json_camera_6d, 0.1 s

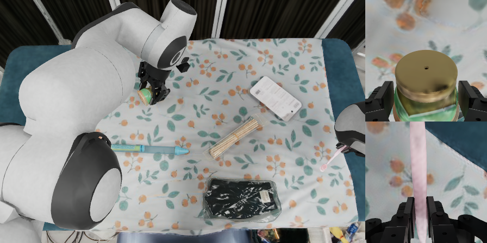R 489 77 781, 0 37 93, 66 70 -28, 11. L -117 -91 865, -37 57 74, 58 76 -30, 55. Camera 863, 0 -37 -93
{"right": {"position": [0.489, 0.077, 0.781], "rotation": [0.750, -0.613, 0.247, 0.661, 0.697, -0.276], "gripper": 0.011}, "left": {"position": [-0.117, -0.091, 0.865], "rotation": [0.728, -0.315, 0.608, 0.578, 0.759, -0.299], "gripper": 0.055}}

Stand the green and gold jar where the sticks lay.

{"right": {"position": [0.489, 0.077, 0.781], "rotation": [0.750, -0.613, 0.247, 0.661, 0.697, -0.277], "gripper": 0.000}, "left": {"position": [-0.122, -0.086, 0.855], "rotation": [0.733, -0.336, 0.591, 0.586, 0.753, -0.299], "gripper": 0.015}}
